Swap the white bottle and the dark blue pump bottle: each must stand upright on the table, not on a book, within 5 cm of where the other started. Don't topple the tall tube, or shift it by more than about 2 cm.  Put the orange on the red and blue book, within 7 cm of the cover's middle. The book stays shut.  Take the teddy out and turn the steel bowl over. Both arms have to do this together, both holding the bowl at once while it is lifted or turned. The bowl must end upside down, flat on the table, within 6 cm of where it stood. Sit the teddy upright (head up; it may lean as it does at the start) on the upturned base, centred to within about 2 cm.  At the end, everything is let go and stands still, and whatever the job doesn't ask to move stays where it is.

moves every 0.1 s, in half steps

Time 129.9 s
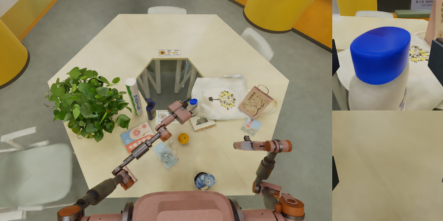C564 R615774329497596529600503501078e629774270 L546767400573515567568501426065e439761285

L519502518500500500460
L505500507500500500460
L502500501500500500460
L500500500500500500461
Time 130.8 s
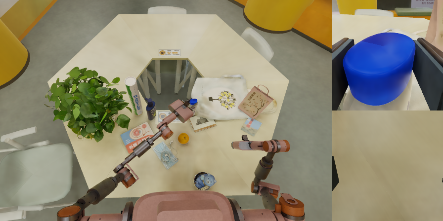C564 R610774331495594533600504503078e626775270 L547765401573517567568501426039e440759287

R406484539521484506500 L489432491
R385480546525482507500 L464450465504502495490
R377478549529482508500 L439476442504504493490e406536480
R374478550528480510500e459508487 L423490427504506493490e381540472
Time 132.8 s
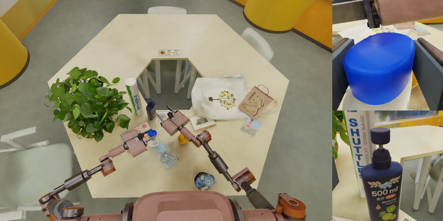C564 R493756378434514573574500567078e601775274 L482757341583516554555499416039e356756249

R492502504 L501496498
hold
L501496498
hold
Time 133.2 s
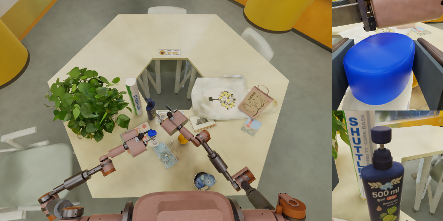C564 R492757379434514573574501567078e601775274 L482757341583516554555500416039e356755250

hold
hold
hold
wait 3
R488508508500500500480
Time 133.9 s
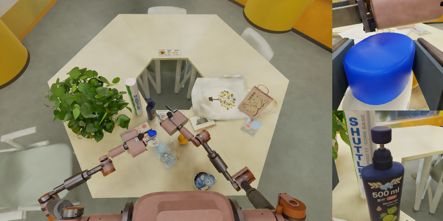C564 R492757379433514573574501567072e600774275 L482757341583516554555500416039e356755250

R475516518500500500480
R457528534500500500493
R442540546
R444536547
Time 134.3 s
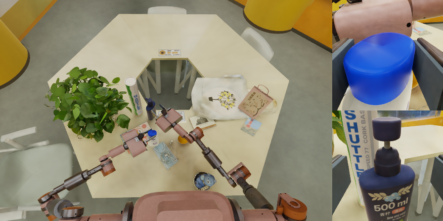C564 R482763386433514573574500567060e594770280 L482757341583516554555500416039e356755250

R450528542e468466546
R458518538e475466544
R464510535
R470508530
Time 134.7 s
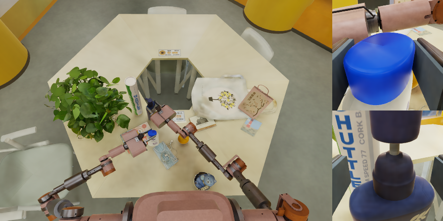C564 R474766394433514573574500568060e588764288 L482757341583516554555500416039e356755250

R473506527
R485502516500500500460
R495500506500500500460
R499500502500500500461
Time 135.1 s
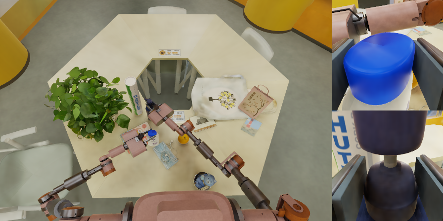C564 R471766397433514573574500568034e585761290 L482757341583516554555500416039e356755250

R500502500500500500467
R500502500500500500467
R498500499500500500467
R500484500
R500468500
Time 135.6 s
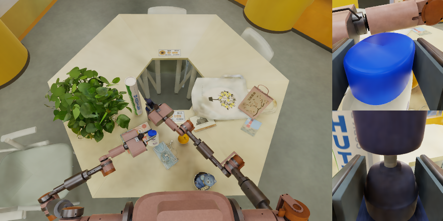C564 R471766396433515573574500568034e586761291 L482757341583516554555500416039e356755250

R504452501 Le494492508
R507436501 Le494490508
R540448504503504503490 L498502519502494501490
R572470507505510504490 L497502536500484500490
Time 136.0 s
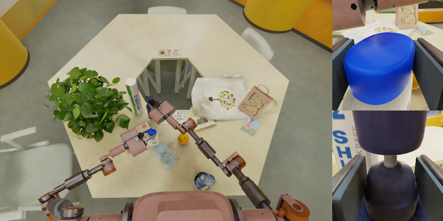C564 R475757396434515574575501566034e588762290 L482757343581516557557501418039e360758249

R597490507503512505490 L494502565500468497490e600590460
R612502509502514504490e575534478 L492502586499456494490
R618502511502514504490e576530477 L488502604498448493490
R618504511506514499490 L486500615499442494490
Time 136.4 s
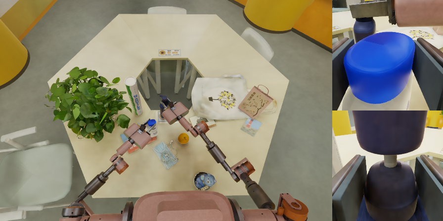C564 R499758398442513580581501559034e601769284 L480758362559515580580500441039e390777241

R616504512503516503490 L484498618501440496490
R614500513500516503490 L482498617499442494490
R612498514500514500490 L479496612500448497490
R611496516501516498490 L476494605500452500490e645472546
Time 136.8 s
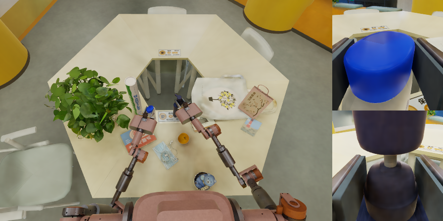C564 R522759401451513586587501549034e611773278 L475759385523515596597499477039e434782241

R607496518500516497490 L480498584500460500490e559476564
R601496518497516497490 L488502565502472504490
R581502515498512499490 L494514539503484505490
R561508511501510498490 L499522520503492503490e477500522
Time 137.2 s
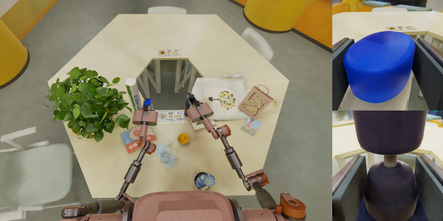C564 R541761404460516590592500540034e618775274 L471763397504516599600499496039e441778249

R535520505501506498490 L502526510e459504518
R516528503 L505522504
R506532502 L503508500
R502530501 Le455502520
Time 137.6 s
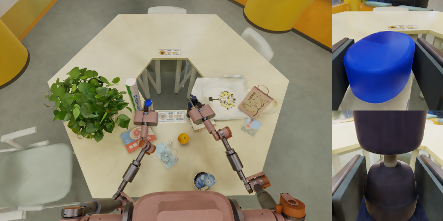C564 R544766404462515591592500539034e619776272 L471767397503515599600500497039e437779251

R500512500 L504494501e457502521
R500506500 L506492502
L504492501
L504492501
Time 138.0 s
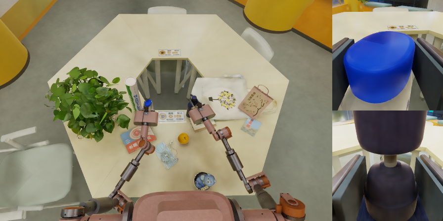C564 R544766405462514591592500539034e619776271 L471767397503515599600500497039e432779253

L503496500
hold
hold
hold
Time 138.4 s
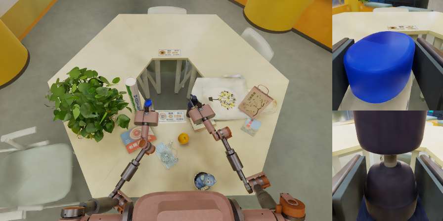C564 R544766405462514591592500539034e619776271 L471767397503515599600500497039e432779253

hold
hold
R501500498500500500523 L500500500500500500523
R501500498500500500523 L500498500500500500523
R508496484500500500515 L500496482500500500516e454502509
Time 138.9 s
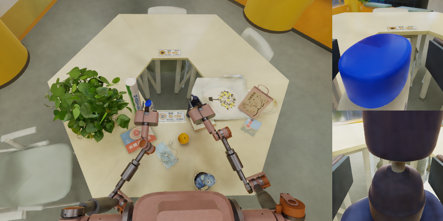C564 R544766404462514591592500539057e620776270 L471766397503514599600500497061e431779253

R514494467 L498494462e439506502
R522488441 L501490436499502504500
R532488423497498500500 L501488416
R525488409489482494522 L535506413488510506516e464508478
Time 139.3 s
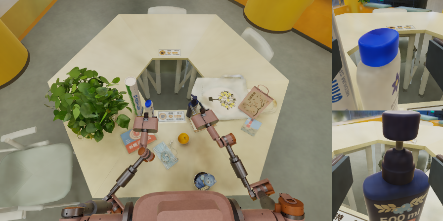C564 R548764391459516590591500542065e628777264 L473764383505516599600502495067e424781249

R514488400483468489522 L565522417476516511516e468500510
R505490393475452483505 L592534425465522515505
R499490391470442480500 L607538430460528517500
R498492385465440479500 L612540429459532516500
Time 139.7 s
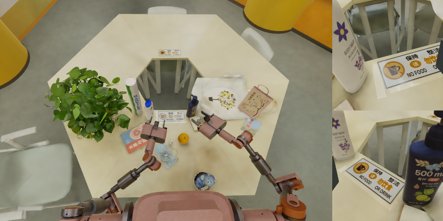C564 R548761369434537565570501571079e657763272 L491773368517542589596512476077e423780254

R505488386465440477500 L609542429457532514500
R506492379462450474500 L608542428456534513500
R507492374459460474500e504458552 L606544427456538513500e539470563
R511500372462474471500e485476547 L598542430458538510500e531466564
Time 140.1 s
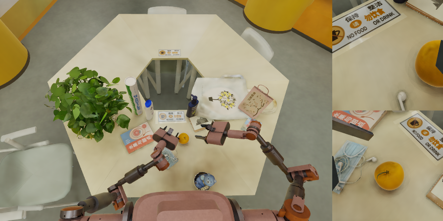C564 R550762343428564525544515588079e666749284 L513782352532570564585508449077e433775264

R514504372463486467500 L589540436461538510500
R518510373466500462500 L562528452472528506500
R523514377470512460500 L545518467480518502500
R526518382474524459500e421516546 L521510484490508502500e496484530
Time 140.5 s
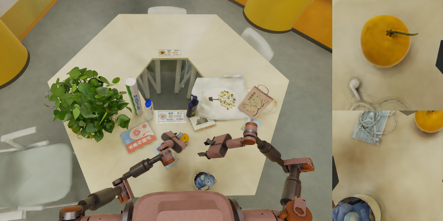C564 R554764316449585508555526579079e658745295 L525788343539581543574500433077e438770271

R530524385479532457500e389532544 L507502495e484488529
R523522392483536458500
R524522401484538459500
R522522410486536460500e359542511
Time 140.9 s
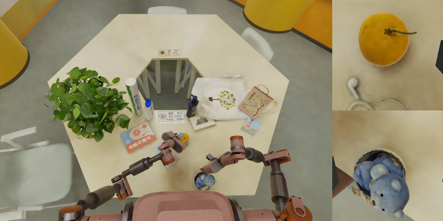C564 R560769294480598505583514554079e636749303 L526788343538582543574501433077e437769274

R524522414488534461500e358554487
R507510447492518481500e427522495 Le491496511
R501504470495508491500 Le490494512
R505504484496506492500e488496506 Le495498506
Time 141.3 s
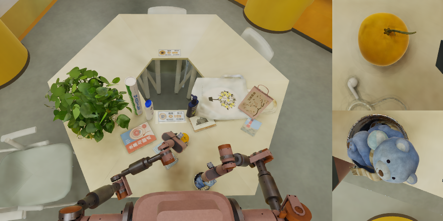C564 R563771284495600501591504541079e620755302 L526788343538582543574500433077e436768275

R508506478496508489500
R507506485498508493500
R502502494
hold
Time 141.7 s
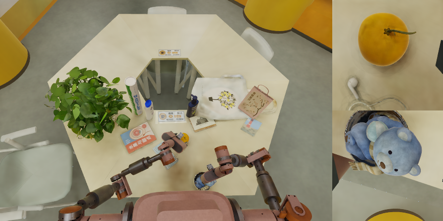C564 R563772282498600500593501538079e618755302 L526788343538582543574501433077e436768276

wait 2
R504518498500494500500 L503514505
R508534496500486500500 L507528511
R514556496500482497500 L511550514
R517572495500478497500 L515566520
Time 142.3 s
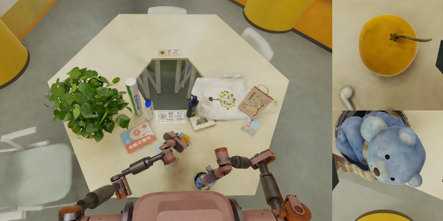C564 R564780281499600500587501549079e625757299 L528794345539582543574500432077e436769275

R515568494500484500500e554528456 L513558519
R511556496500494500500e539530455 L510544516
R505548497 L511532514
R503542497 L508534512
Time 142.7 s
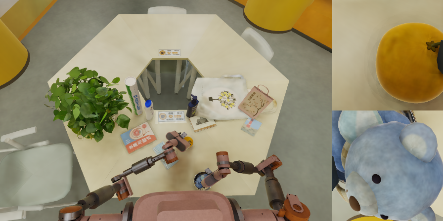C564 R566791281498600500584501554079e634761292 L533799349542579544574498433077e437769275

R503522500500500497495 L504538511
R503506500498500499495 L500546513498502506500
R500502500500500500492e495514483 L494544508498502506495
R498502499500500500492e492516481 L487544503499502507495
